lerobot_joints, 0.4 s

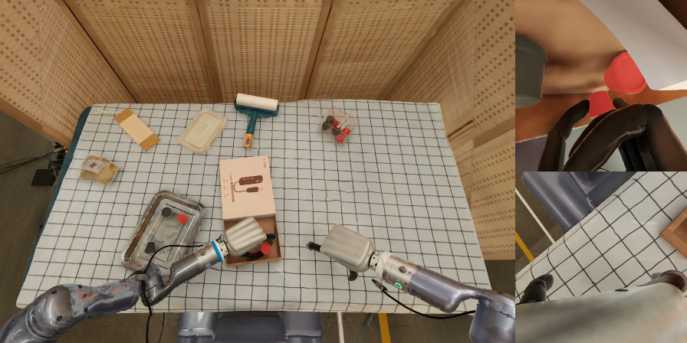R joints 41 -57 -1 -99 -116 37 10, 279 -212 101, -34 12 -93, 61 78 -12, 106, tips -3 66 143, -4 161 140, -23 81 103, -33 82 79, -50 83 72. L joints -56 -114 7 -52 92 60 -13, 308 -46 29, -45 -68 -58, 70 -67 24, 27, tips 15 93 116, 38 117 140, 35 78 87, 45 82 70, 57 85 57. Camera 265 -19 748, 37 1 -93, 2 -100 0
{"right_j1.pos": 40.9, "right_j2.pos": -56.7, "right_j3.pos": -0.9, "right_j4.pos": -98.9, "right_j5.pos": -115.9, "right_j6.pos": 36.5, "right_j7.pos": 10.5, "right_grip.pos": 100, "right_thumb_x.pos": -3.5, "right_thumb_y.pos": 66.4, "right_thumb_z.pos": 142.9, "right_index_x.pos": -3.6, "right_index_y.pos": 160.5, "right_index_z.pos": 140.2, "right_middle_x.pos": -23.1, "right_middle_y.pos": 80.7, "right_middle_z.pos": 103.2, "right_ring_x.pos": -33.2, "right_ring_y.pos": 82.4, "right_ring_z.pos": 79.1, "right_little_x.pos": -50.0, "right_little_y.pos": 83.1, "right_little_z.pos": 71.7, "left_j1.pos": -56.0, "left_j2.pos": -114.4, "left_j3.pos": 6.9, "left_j4.pos": -52.0, "left_j5.pos": 92.0, "left_j6.pos": 60.4, "left_j7.pos": -13.4, "left_grip.pos": 26, "left_thumb_x.pos": 15.1, "left_thumb_y.pos": 93.4, "left_thumb_z.pos": 116.3, "left_index_x.pos": 37.5, "left_index_y.pos": 117.3, "left_index_z.pos": 140.1, "left_middle_x.pos": 35.1, "left_middle_y.pos": 78.2, "left_middle_z.pos": 87.2, "left_ring_x.pos": 44.5, "left_ring_y.pos": 82.2, "left_ring_z.pos": 70.4, "left_little_x.pos": 56.8, "left_little_y.pos": 84.6, "left_little_z.pos": 57.0}

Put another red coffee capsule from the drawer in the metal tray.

{"right_j1.pos": 40.9, "right_j2.pos": -56.7, "right_j3.pos": -0.9, "right_j4.pos": -98.9, "right_j5.pos": -115.9, "right_j6.pos": 36.5, "right_j7.pos": 10.5, "right_grip.pos": 100, "right_thumb_x.pos": -3.4, "right_thumb_y.pos": 66.4, "right_thumb_z.pos": 142.9, "right_index_x.pos": -3.6, "right_index_y.pos": 160.6, "right_index_z.pos": 140.2, "right_middle_x.pos": -23.1, "right_middle_y.pos": 80.7, "right_middle_z.pos": 103.2, "right_ring_x.pos": -33.2, "right_ring_y.pos": 82.4, "right_ring_z.pos": 79.1, "right_little_x.pos": -50.0, "right_little_y.pos": 83.1, "right_little_z.pos": 71.7, "left_j1.pos": -58.1, "left_j2.pos": -104.9, "left_j3.pos": 4.0, "left_j4.pos": -68.4, "left_j5.pos": 87.8, "left_j6.pos": 57.8, "left_j7.pos": -5.3, "left_grip.pos": 10, "left_thumb_x.pos": 15.2, "left_thumb_y.pos": 93.3, "left_thumb_z.pos": 116.5, "left_index_x.pos": 37.5, "left_index_y.pos": 117.2, "left_index_z.pos": 140.1, "left_middle_x.pos": 35.1, "left_middle_y.pos": 78.2, "left_middle_z.pos": 87.2, "left_ring_x.pos": 44.5, "left_ring_y.pos": 82.2, "left_ring_z.pos": 70.4, "left_little_x.pos": 56.8, "left_little_y.pos": 84.6, "left_little_z.pos": 57.0}
